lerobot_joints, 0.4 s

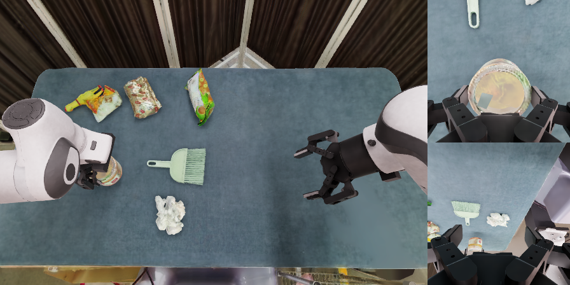R joints 8 -19 -26 -145 28 110 12, 376 -245 267, -8 60 -79, -100 -8 4, 85. L joints -2 2 5 -148 -1 151 54, 445 275 112, 0 0 -100, -100 9 0, 81. Camera 228 -46 826, 38 0 -93, -1 -100 0
{"right_j1.pos": 8.3, "right_j2.pos": -18.8, "right_j3.pos": -25.9, "right_j4.pos": -144.9, "right_j5.pos": 27.9, "right_j6.pos": 109.7, "right_j7.pos": 11.8, "right_grip.pos": 100, "left_j1.pos": -2.0, "left_j2.pos": 2.3, "left_j3.pos": 5.2, "left_j4.pos": -148.1, "left_j5.pos": -0.6, "left_j6.pos": 150.7, "left_j7.pos": 53.8, "left_grip.pos": 96}

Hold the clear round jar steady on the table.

{"right_j1.pos": 9.5, "right_j2.pos": 10.1, "right_j3.pos": -34.8, "right_j4.pos": -130.9, "right_j5.pos": 49.9, "right_j6.pos": 86.6, "right_j7.pos": -13.5, "right_grip.pos": 100, "left_j1.pos": -5.9, "left_j2.pos": -6.1, "left_j3.pos": 1.7, "left_j4.pos": -147.6, "left_j5.pos": 0.1, "left_j6.pos": 141.6, "left_j7.pos": 49.2, "left_grip.pos": 49}
